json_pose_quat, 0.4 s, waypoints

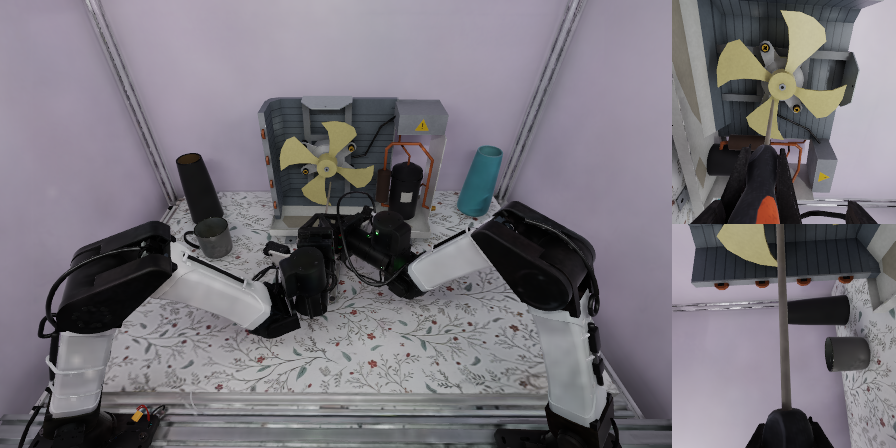R 393 20 189, 63 78 1, -2 2 -100, 24. L 343 22 206, 100 -1 4, -4 5 100, 71. Camera -176 -38 661, 77 4 -64, 4 -100 -1
{"right": {"position": [0.393, 0.020, 0.189], "rotation": [0.673, -0.661, 0.244, -0.227], "gripper": 0.024}, "left": {"position": [0.343, 0.022, 0.206], "rotation": [0.524, 0.481, 0.501, 0.494], "gripper": 0.071}}

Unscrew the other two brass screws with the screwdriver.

{"right": {"position": [0.390, 0.022, 0.191], "rotation": [0.676, -0.661, 0.239, -0.223], "gripper": 0.000}, "left": {"position": [0.349, 0.020, 0.186], "rotation": [0.500, 0.511, 0.490, 0.499], "gripper": 0.072}}
